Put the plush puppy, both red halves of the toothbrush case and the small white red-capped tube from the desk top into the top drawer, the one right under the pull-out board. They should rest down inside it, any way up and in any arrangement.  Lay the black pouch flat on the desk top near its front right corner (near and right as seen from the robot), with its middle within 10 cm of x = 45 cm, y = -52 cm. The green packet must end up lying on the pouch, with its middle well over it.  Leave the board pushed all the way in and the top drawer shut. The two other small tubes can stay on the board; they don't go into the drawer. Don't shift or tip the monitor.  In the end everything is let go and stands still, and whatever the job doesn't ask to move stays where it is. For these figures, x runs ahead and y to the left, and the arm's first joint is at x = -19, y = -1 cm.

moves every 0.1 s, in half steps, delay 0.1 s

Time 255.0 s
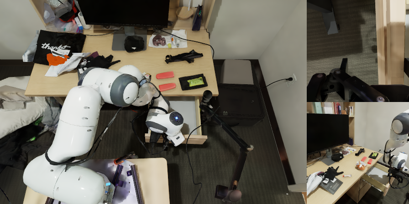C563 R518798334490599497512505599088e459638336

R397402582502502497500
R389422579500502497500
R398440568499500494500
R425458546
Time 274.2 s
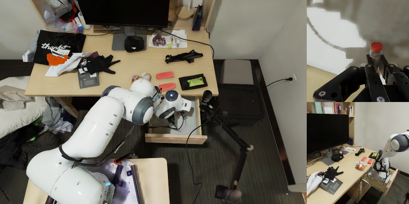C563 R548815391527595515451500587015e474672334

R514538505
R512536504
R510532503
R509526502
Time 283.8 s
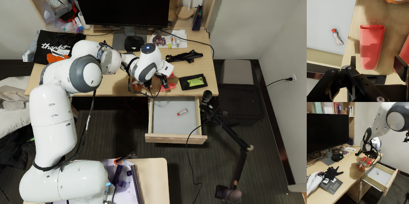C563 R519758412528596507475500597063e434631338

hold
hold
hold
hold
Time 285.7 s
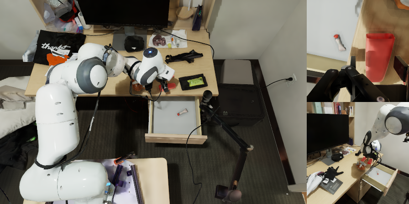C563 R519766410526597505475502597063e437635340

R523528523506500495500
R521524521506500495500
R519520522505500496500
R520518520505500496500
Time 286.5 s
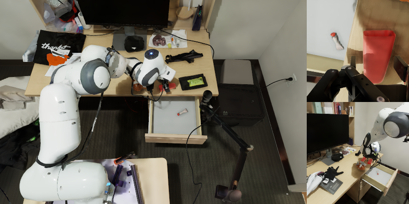C563 R522769413527596506476501597063e439639341

R502502504
R502496501
R501492498
R501492496
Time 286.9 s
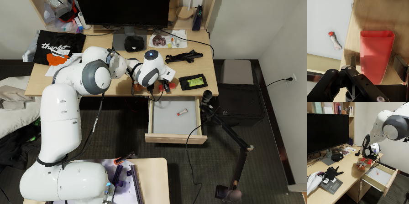C563 R522771414528596507475501597063e439641342

R499494494
R499494494
R499494494
R496496495
R496496495
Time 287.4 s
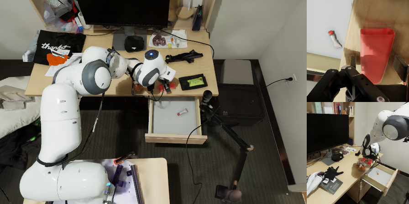C563 R523770414529596507475501597063e439641342

R494496495
R494496495
R494496495
R494496495
R494498495
R495498494
R496500495
hold
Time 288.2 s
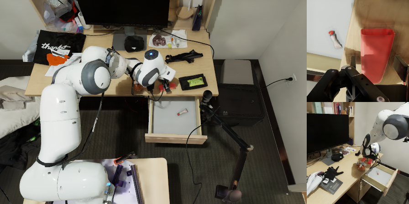C563 R522770413528596507475501597063e439640342

hold
hold
hold
hold
R502500501500500500460
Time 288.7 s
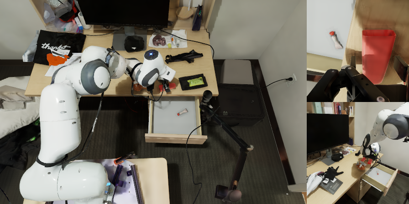C563 R522770413528596506475501597063e438640342

R500500503500500500460
R500500503500500500460
R499500502500500500460
R499500502500500500460
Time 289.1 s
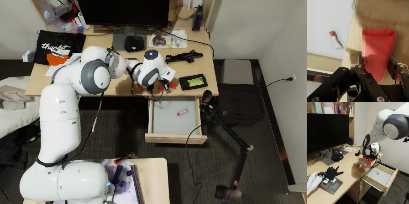C563 R522770413528596506475501597039e438640342

R500500500500500500461
R502500501500500500461
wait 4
R501478498
R501456496
R499450474
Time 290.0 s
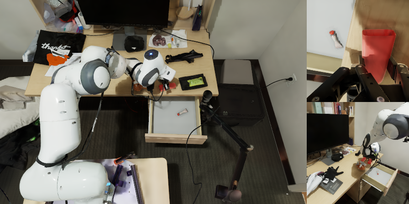C563 R523768413529596507475501597039e438639341

R495452454500498503490
R491468423500496503490
R490480404500494503490
R490488394502492501490
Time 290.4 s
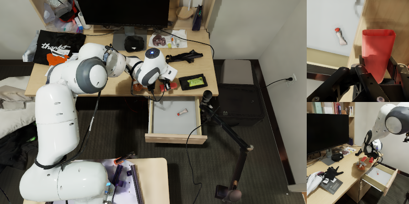C563 R524763408528596506475501597039e438633339

R488492420503494500490
R483508427504494501490
R482522431506492499490
R484534425506492499490
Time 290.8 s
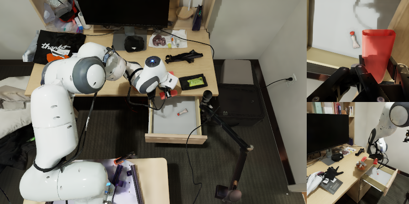C563 R522764393527596506472502596039e439627336

R488552430506492499490
R488564443506492499490
R488574456507492498490
R495554476507494498490
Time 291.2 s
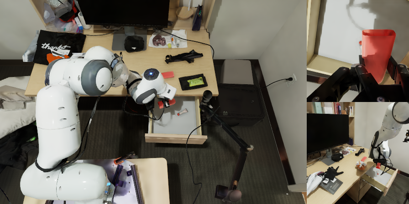C563 R520773383526596507468502595039e444627335

R499562484505496496490
R501574488504496495490
R498590489505494494490
R502576497505496494490
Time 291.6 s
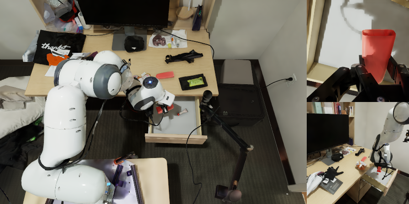C563 R518780379525597507466501594039e450630336

R506584502505496494490
R510590510506496495490
R508600513506496495490
R512582514506496495490
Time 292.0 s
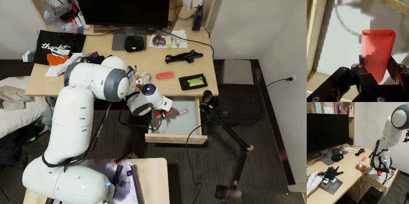C563 R516791377525597508464502593039e454637338

R515586524506498495490
R517590538506498495490
R515594547506498495490
R514582544506498495490
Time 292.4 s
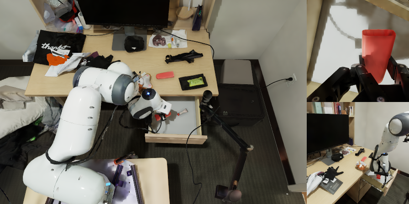C563 R516803378525597508462502593039e457648340

R513578535506500495490
R511570531505500496490
R511564528505502496490
R511558526505502496490
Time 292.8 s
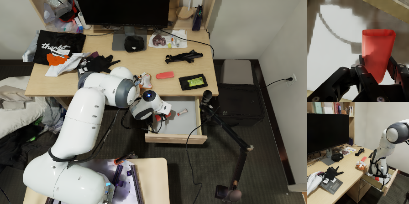C563 R517811381525596509461502592039e458657341

R510552523505502496490
R507546520505504496490
R508540519504504498490
R507538518504504498490
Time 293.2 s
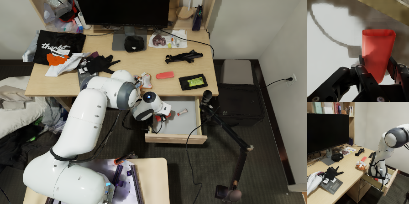C563 R517816382526596509461502592039e458662341

R508536516
R508536513
R506530512
R506524509
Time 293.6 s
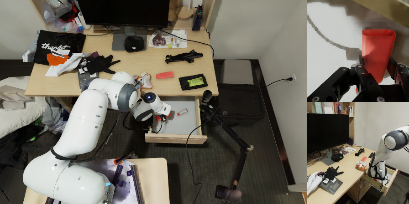C563 R517819383526596510461501592039e458665342

R507520508
R507516508
R505516506
R505516506
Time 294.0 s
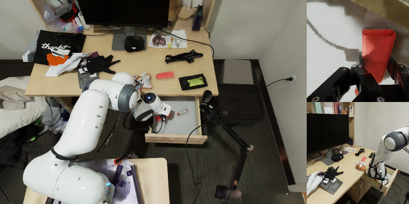C563 R518819384526596510461501592039e458666341

R505514504
R503512502
R503506502
hold
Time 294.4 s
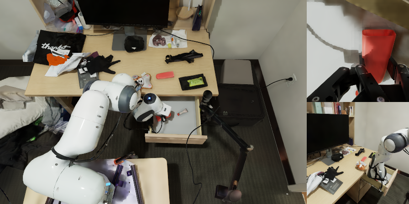C563 R518822384526596510463500593039e458668341

hold
R499496502
R498496499
hold
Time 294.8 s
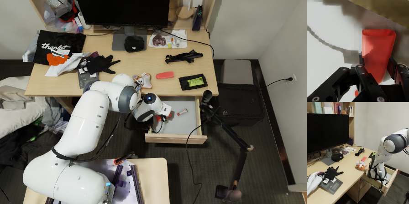C563 R518822384527596510462500593039e458669341

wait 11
R500496500
R499496502
hold
hold
hold
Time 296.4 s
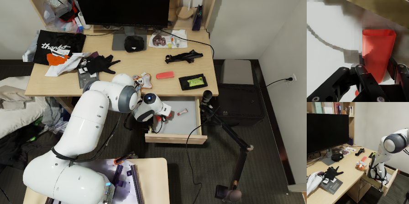C563 R518821384527596510462501593039e458668341

hold
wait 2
R500500500500500500525
R500500500500500500525
R500500500500500500525
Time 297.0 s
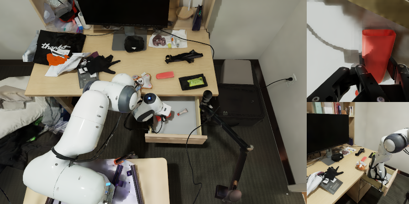C563 R518821384527596510462501593042e458668341

R500500500500500500518
R500500500500500500509
hold
hold
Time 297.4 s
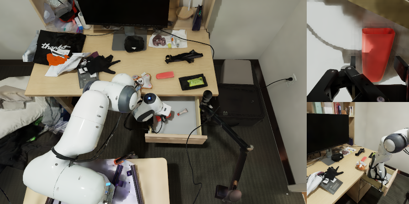C563 R518821384527596510462501593064e458667342

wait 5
R489454492
R481410483
R477368467502504501500
R472344454500506503500
R472330454500508503500
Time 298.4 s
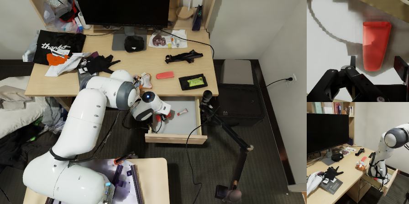C563 R518811383528595511463500593064e457658341

R473326457499510504500
R475324481498510503500
R474328498498512503500
R473342532496514505500
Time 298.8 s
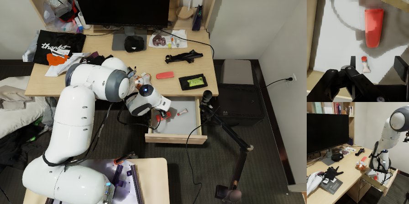C563 R517787380529595510467500594064e451637338

R474356561499516504500
R479396577499514504500
R487430586499510504500
R498458589498508503500
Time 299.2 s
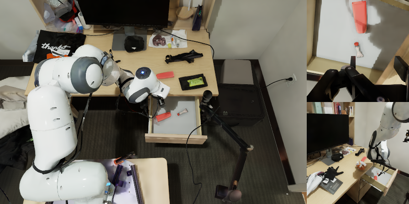C563 R512764390528595509473499596064e435624335

R510478573
R517490581
R519498590
R518502605497504498500
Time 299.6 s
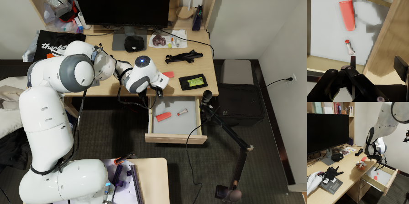C563 R512760398527596508475499597064e430624335

R517506593
R516506598
R515508602
R513504608
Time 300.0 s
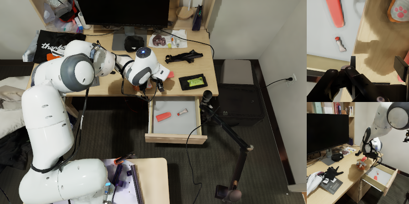C563 R513758410527596508477499597064e429629338

R513506595
R513506588497502498500
R513510578
R513510572
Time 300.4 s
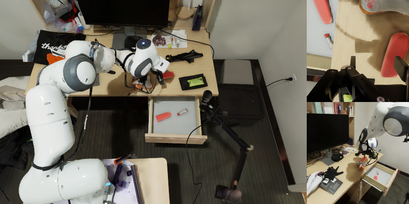C563 R513757420527596508477499597064e429634340

R513510565
R512510557
R512512550
R510512546
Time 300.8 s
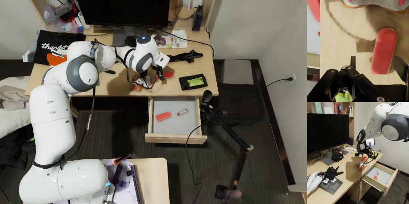C563 R513756427528596508478499598064e430639342

R508512542
R507510540
R507510540
R506510535
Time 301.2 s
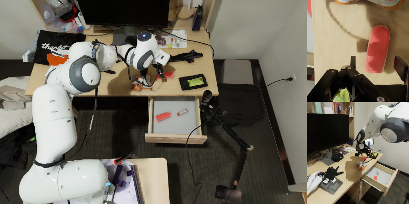C563 R514756430528596507478499598064e431641342

R507512528
R506512522
R505512519
R504512518
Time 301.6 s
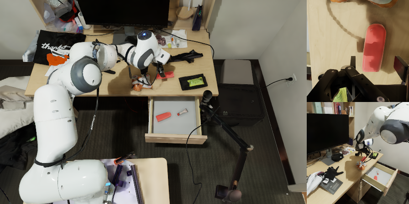C563 R514756432528596508478499598064e432643343

R504512518
R503508520
R501502521
R498496519
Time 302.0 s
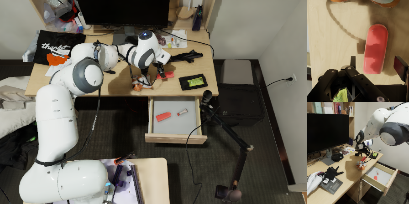C563 R515758433528596505478501598064e433645343

R498494513
R498494506
R500496500
R500498497
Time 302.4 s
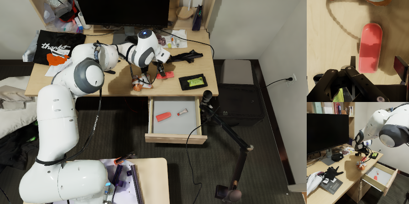C563 R515758435528596506477500597064e433646344

R498498496
R498498496
R498498496
R498498496
R498500496
R498500496
R498500496
R498500496
R498498496
R497498498
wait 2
R497498500
R509516502502508501500
R518530503502512501500
R524538505500516500500
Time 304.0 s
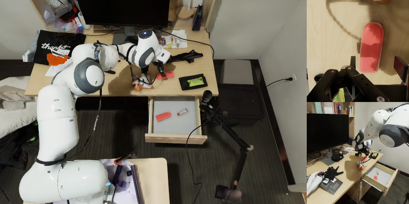C563 R515758434528596506479500598064e433646344

R526546509500512500500
R522550517501506498500
R517548521
R511544521
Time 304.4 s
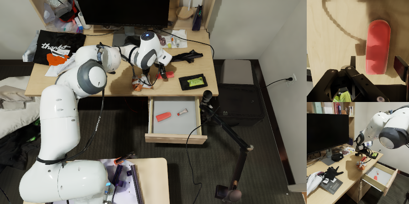C563 R518762432529596503485501599064e435649344

R510540523
R509536524
R511536526
R511536526
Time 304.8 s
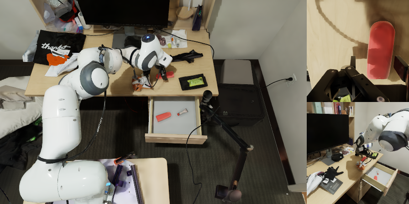C563 R519765432529596503485502599064e436652345

R509530524
R506526522
R504522521
R503518522
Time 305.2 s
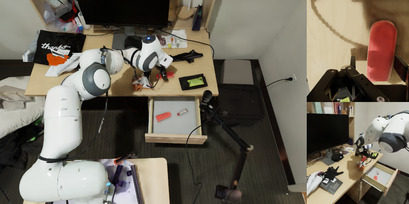C563 R520767432529596503484502599064e437654345

R501518521
R501518521
R503516520
R503512515
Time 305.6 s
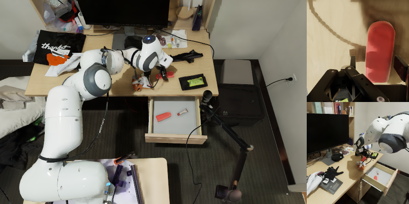C563 R520769434529596503485501599064e438656345

R503506510
R501500506
R500496503
R499496502
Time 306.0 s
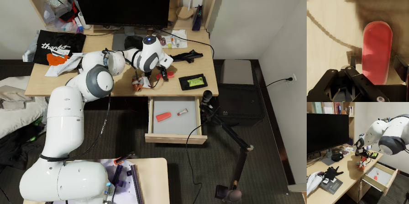C563 R520770435529596504485500599064e439658345

R498496499
R500498497
R498498496
R498498496
R498498496
R498498496
R498498496
R499498494
R498498496
R498498496
R500498497
R500498497
R500498497
R500496497
R498496499
R498496499
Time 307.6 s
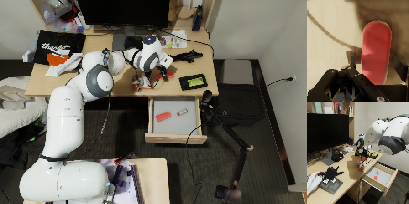C563 R520770435529596504485500599064e439658345

hold
hold
hold
hold
hold
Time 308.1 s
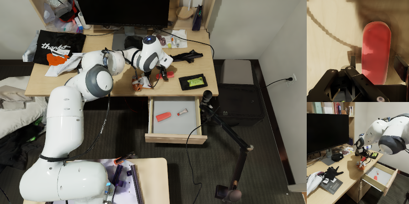C563 R520769435529596504485500599064e439657345

hold
R502500501500500500460
R502500501500500500460
R502500501500500500460
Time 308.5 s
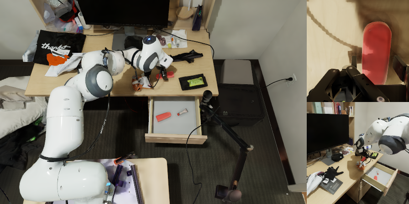C563 R520770435529596504485500599050e439657345

R502500501500500500460
R502500501500500500460
R502500501500500500460
R502500501500500500460
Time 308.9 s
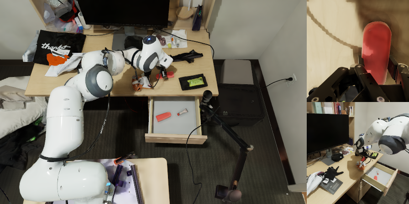C563 R520769435529596504485500599041e439657345

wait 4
R501478498
R501454496
R498450476
R494454452
R487472422497496500490
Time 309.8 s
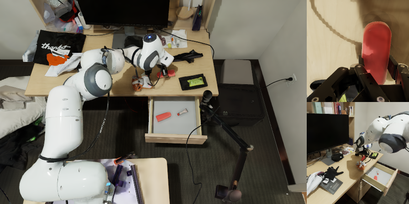C563 R521764434529595505486499599041e437653345

R484486402
R479494389499494502490
R479496409
R476496409498496503490
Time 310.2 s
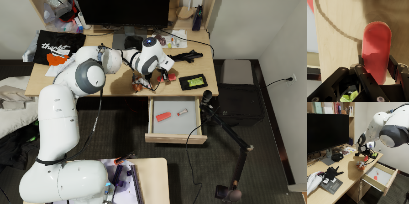C563 R522763422530595505485500599041e433645343

R475494408499494504490
R475494401499494504490
R475496421502494504490
R475496418502494504490
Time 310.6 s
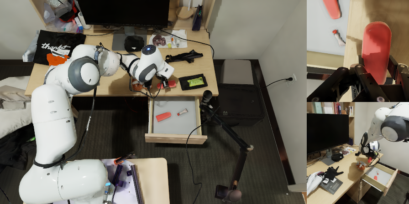C563 R521763410530595504484501599041e431638341

R473496417502494504490
R474498405502494504490
R476496426502496504490
R476506426502494504490
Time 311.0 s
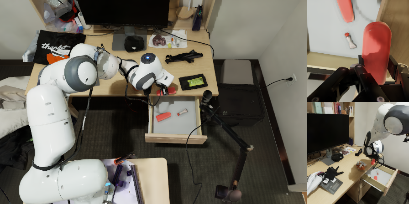C563 R520764398530595504483501598041e431632339

R480518427502494504490
R482530418502492504490
R490524437502494504490
R493536447502494504490
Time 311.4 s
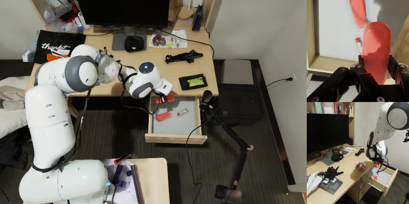C563 R518768387530595504481501598041e433629337

R497548458503494502490
R497564458503492502490
R500550467503494502490
R506562472502494501490
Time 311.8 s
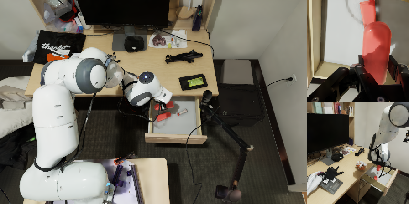C563 R517775380528596506479501598041e440629337

R511572478502494501490
R510590480501492498490
R511578488501494498490
R517584491501494498490
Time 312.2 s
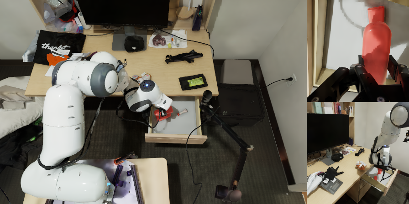C563 R517783376528596506477500597041e447632338

R518590493501494498490
R519600492503494500490
R518582496503494500490
R520588490503494500490
